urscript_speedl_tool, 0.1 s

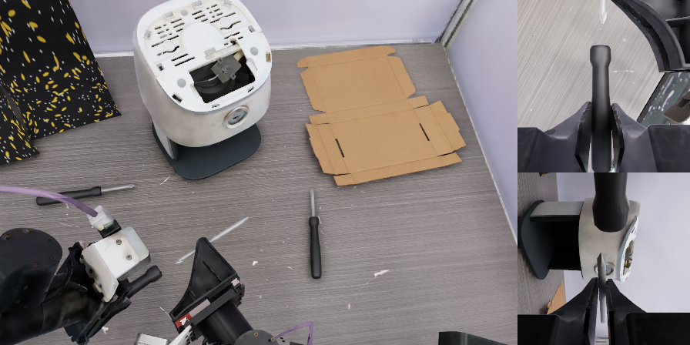R -38 664 232, -62 3 79, -2 -100 3, 6. L -137 650 164, 59 67 45, 60 0 -80, 19. Camera 866, 6 88 47, 100 -7 0

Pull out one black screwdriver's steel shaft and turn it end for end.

speedl(in_tool([0.000, 0.000, 0.000, 0.00, 0.00, 0.00]), a=5) # right
rq_move(255) # right
speedl(in_tool([0.000, 0.004, -0.003, 0.00, 0.00, 0.00]), a=5) # left
rq_move(255) # left
